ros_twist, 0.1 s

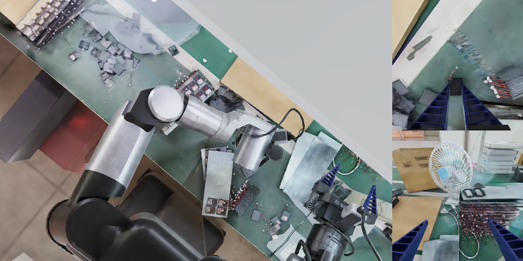R 442 -221 240, 96 14 -25, 15 -99 2, 103. L 349 35 19, 7 -7 -100, -70 -72 0, 22. Camera 264 170 1228, 1 0 -100, 64 -77 0

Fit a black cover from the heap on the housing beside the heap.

right_twist: {linear: {x: 0.000, y: 0.000, z: 0.000}, angular: {x: 0.00, y: 0.00, z: 0.00}}
right_gripper: {position: 0.103}
left_twist: {linear: {x: 0.001, y: 0.000, z: -0.008}, angular: {x: 0.00, y: 0.00, z: 0.00}}
left_gripper: {position: 0.011}
